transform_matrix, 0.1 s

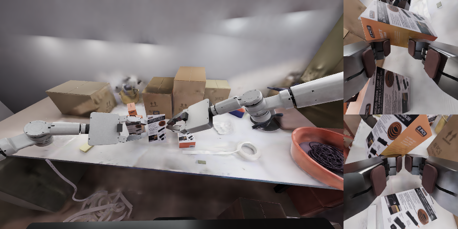R 571 28 139, 32 72 -62, 95 -23 22, 23. L 554 161 142, 40 -82 -42, -77 -4 -64, 51. Base. Camera 56 2 638, 79 1 -62, -1 -100 -2
right matrix: -0.016 0.948 0.317 0.571 0.657 -0.229 0.719 0.028 0.754 0.220 -0.619 0.139; gripper: 0.023
left matrix: -0.503 -0.768 0.397 0.554 -0.576 -0.044 -0.816 0.161 0.644 -0.640 -0.420 0.142; gripper: 0.051
base: 0.000 0.000 0.000

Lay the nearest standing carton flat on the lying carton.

right matrix: -0.018 0.948 0.318 0.573 0.660 -0.228 0.716 0.017 0.751 0.223 -0.622 0.140; gripper: 0.024
left matrix: -0.460 -0.806 0.371 0.556 -0.577 -0.046 -0.816 0.150 0.675 -0.589 -0.444 0.142; gripper: 0.050
